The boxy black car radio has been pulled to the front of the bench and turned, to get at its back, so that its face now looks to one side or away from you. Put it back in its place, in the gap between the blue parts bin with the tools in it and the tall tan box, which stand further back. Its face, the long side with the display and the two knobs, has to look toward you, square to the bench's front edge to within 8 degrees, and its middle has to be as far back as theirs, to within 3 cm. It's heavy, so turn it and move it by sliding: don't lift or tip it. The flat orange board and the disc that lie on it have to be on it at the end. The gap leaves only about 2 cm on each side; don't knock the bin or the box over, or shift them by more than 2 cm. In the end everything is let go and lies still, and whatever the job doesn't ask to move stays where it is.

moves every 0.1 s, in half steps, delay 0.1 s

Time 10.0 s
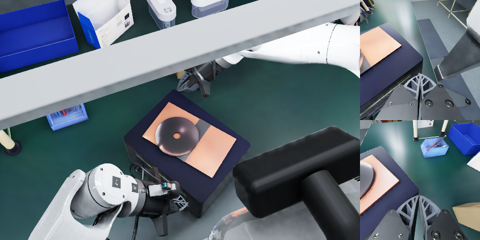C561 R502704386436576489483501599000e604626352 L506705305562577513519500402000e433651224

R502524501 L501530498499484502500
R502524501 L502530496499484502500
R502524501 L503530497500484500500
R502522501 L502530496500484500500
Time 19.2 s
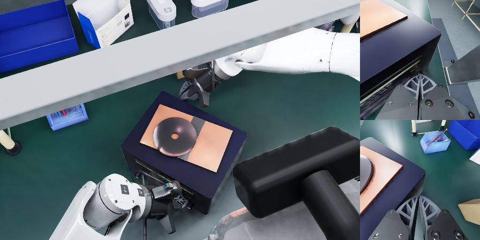C561 R503708382438578492488500599000e607628351 L506718311560577522536498407000e438657223

R531512487 L474502515
R531512487500504500500 L473500517502496501500
R531512489 L473502517
R530510486 L472502516501496503500
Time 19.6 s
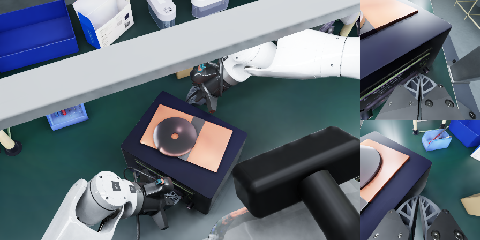C561 R508710379437578493489500599000e612628349 L501719313559577523538498407000e437657224

R529506488 L472502516
R531506487 L473500517500496500500
R533506488500504500500 L473500517
R531506487 L471500518
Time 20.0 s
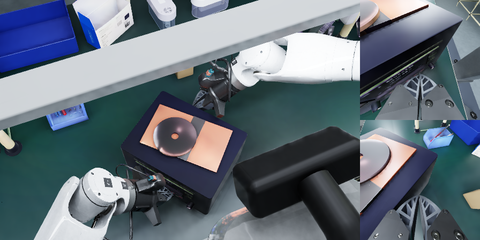C561 R513710376437577494490500599000e617627347 L496719316559577524540498408000e437656224

R531506487 L471500518502496501500
R529504488 L473500517
R529504488 L476502516
R530504486 L473502517500496500500
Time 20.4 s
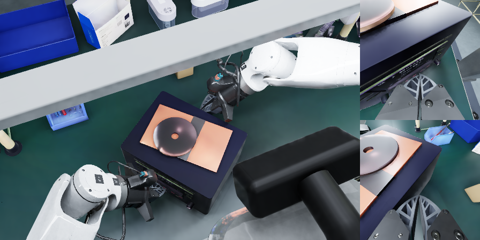C561 R518711373437577494490500600000e622627344 L492720319558577525541499409000e436656225

R531504487500504500500 L473502517
R531504487 L475502518
R531504487 L475502518502496501500
R531504487 L474500520
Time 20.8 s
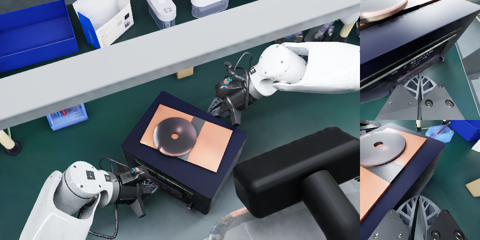C561 R524711370436577495492500600000e627626341 L487721321558577526543498410000e436656227

R529504488 L476500516
R527510487 L476500516500496500500
R529514488500504500500 L478500517
R530516486 L478500517
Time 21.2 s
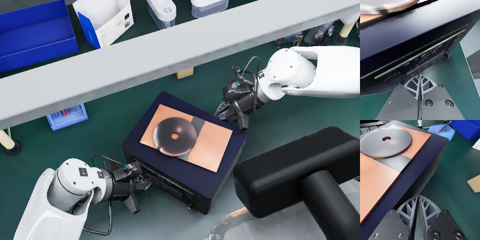C561 R528711367436577495492500600000e631625338 L482722324557578527545499411000e436657228

R530516486 L477500519502498501500
R529516488 L478500517
R529516488 L476500516502496501500
R529516488 L476500516
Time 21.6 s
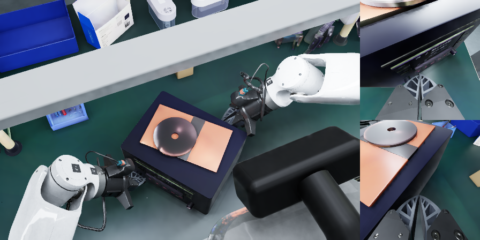C561 R533714364436577496493500600000e634625335 L478722327556578528546499411000e436657230

R524514490500504500500 L481500514
R525514491 L483498515501498498500
R527514487 L480500516
R529516488 L478500517500496500500
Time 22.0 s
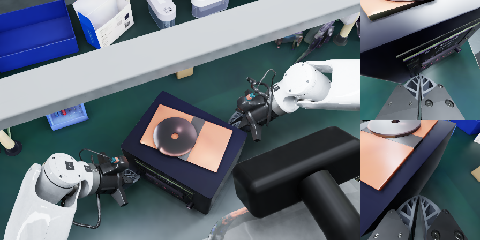C561 R537716362436576496494500600000e637624332 L474723329556577529548499412000e435657231

R529518488 L476500516
R529518488 L479500515502496501500
R530516486499504497500 L478500517
R530516486 L478500517
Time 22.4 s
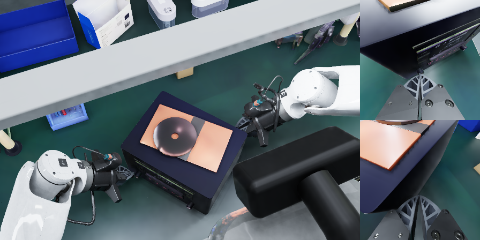C561 R542719359436576497495500600000e639624330 L470724331555578531550499413000e435658233

R524514488 L481500514501498498500
R521512487 L481500514
R520510482500502500500 L480500518500496500500
R524510478 L478500521
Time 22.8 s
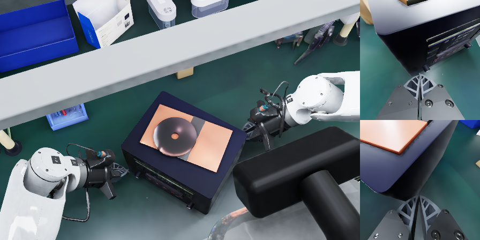C561 R545720357436577497496500600000e641623327 L466724334555577532551499414000e435658235

R525512476 L480502522502496501500
R524510478500502500500 L478502521
R524510478 L479502519
R520510482 L482500516500498500500
